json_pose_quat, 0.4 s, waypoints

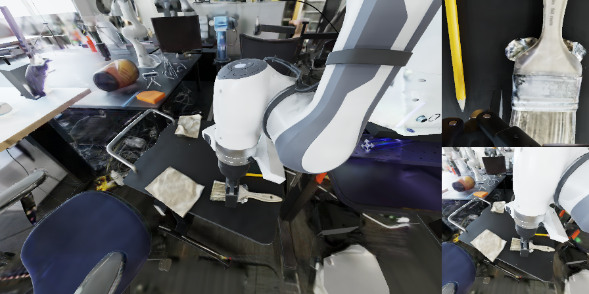R 439 231 18, 1 0 -100, -1 100 0, 78. Camera 430 471 437, 11 -71 -70, -99 -14 -2
{"arm": {"position": [0.439, 0.231, 0.018], "rotation": [0.005, -0.006, 1.000, 0.002], "gripper": 0.078}}

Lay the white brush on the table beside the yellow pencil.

{"arm": {"position": [0.428, 0.213, 0.115], "rotation": [0.000, -0.007, 1.000, 0.000]}}
